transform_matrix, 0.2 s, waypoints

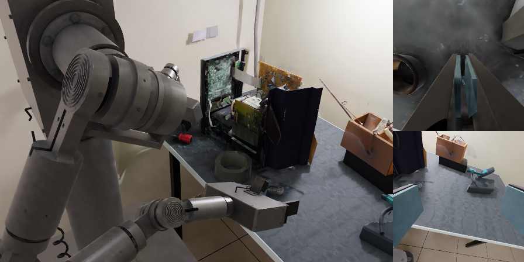R 310 -406 212, 93 0 -38, 10 -96 26, 82. L 452 222 21, 28 13 -95, 39 -92 -1, 4. Camera -144 -791 768, 45 71 -55, 84 -53 0
right matrix: 0.361 0.104 0.927 0.310 0.285 -0.959 -0.003 -0.406 0.888 0.265 -0.376 0.212; gripper: 0.082
left matrix: 0.877 0.393 0.278 0.452 0.372 -0.920 0.125 0.222 0.305 -0.007 -0.952 0.021; gripper: 0.004

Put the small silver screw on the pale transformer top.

left matrix: 0.878 0.388 0.279 0.420 0.369 -0.922 0.121 0.190 0.304 -0.003 -0.953 0.073; gripper: 0.002
